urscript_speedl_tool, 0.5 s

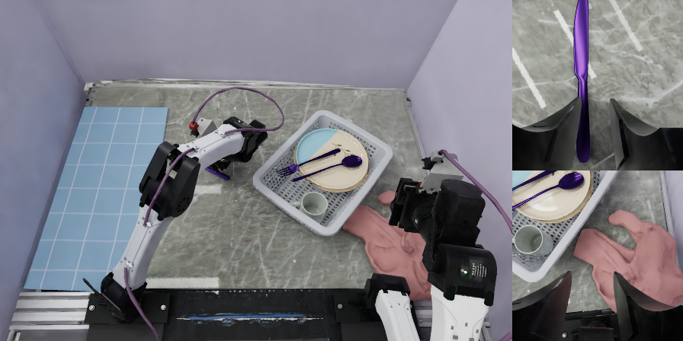R 328 681 330, 8 57 82, 99 1 -10, 46. L -125 920 594, -67 62 41, 49 -5 87, 31. Camera 961, 1 86 52, 100 -2 0

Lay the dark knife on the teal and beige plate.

speedl(in_tool([0.000, 0.000, 0.000, 0.00, 0.00, 0.00]), a=5) # right
rq_move(118) # right
speedl(in_tool([0.000, 0.000, -0.001, 0.00, -0.01, 0.00]), a=5) # left
rq_move(161) # left
